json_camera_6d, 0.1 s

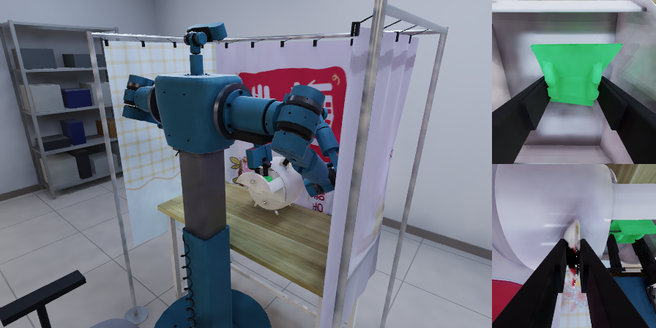R 195 -7 1421, -41 68 61, -64 26 -72, 12. L 78 69 1398, 14 96 24, -63 27 -73, 49. Camera 750, 0 -94 -34
{"right": {"position": [0.195, -0.007, 1.421], "rotation": [0.651, 0.684, -0.329, -0.639, 0.260, -0.724], "gripper": 0.012}, "left": {"position": [0.078, 0.069, 1.398], "rotation": [0.764, 0.049, -0.644, -0.631, 0.268, -0.728], "gripper": 0.049}}

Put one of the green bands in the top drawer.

{"right": {"position": [0.195, -0.008, 1.421], "rotation": [0.651, 0.684, -0.329, -0.639, 0.260, -0.724], "gripper": 0.008}, "left": {"position": [0.074, 0.066, 1.403], "rotation": [0.765, 0.048, -0.642, -0.629, 0.270, -0.729], "gripper": 0.044}}
